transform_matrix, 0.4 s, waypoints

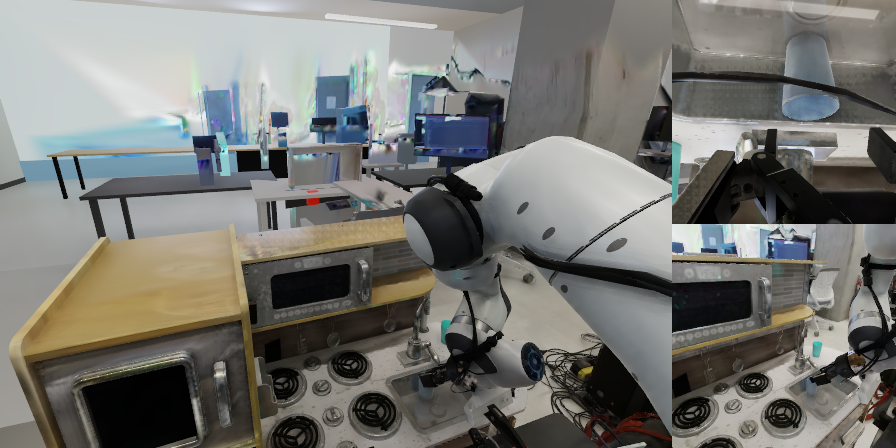R 606 -154 36, 69 12 -71, -18 98 0, 68. Camera 6 306 720, 90 -27 -33, -29 -96 0
matrix: -0.699 -0.177 0.693 0.606 -0.129 0.984 0.122 -0.154 -0.704 -0.004 -0.711 0.036; gripper: 0.068

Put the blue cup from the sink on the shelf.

matrix: -0.694 -0.186 0.695 0.622 -0.131 0.982 0.133 -0.154 -0.708 0.001 -0.706 -0.014
